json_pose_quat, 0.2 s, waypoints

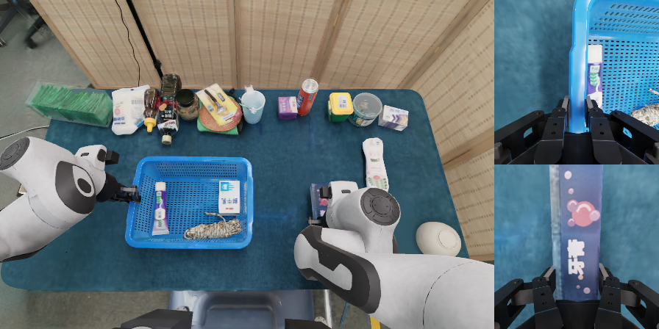R 368 -237 64, 6 3 -100, 6 -100 -2, 44. L 399 320 110, 2 -25 -97, 7 -97 25, 17. Camera 226 -19 850, 38 2 -93, 6 -100 0
{"right": {"position": [0.368, -0.237, 0.064], "rotation": [0.012, -0.999, -0.028, -0.030], "gripper": 0.044}, "left": {"position": [0.399, 0.320, 0.110], "rotation": [0.125, 0.991, 0.036, 0.004], "gripper": 0.017}}

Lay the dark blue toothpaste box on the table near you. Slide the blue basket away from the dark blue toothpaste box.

{"right": {"position": [0.340, -0.250, 0.065], "rotation": [0.014, -0.999, -0.029, -0.035], "gripper": 0.034}, "left": {"gripper": 0.000}}
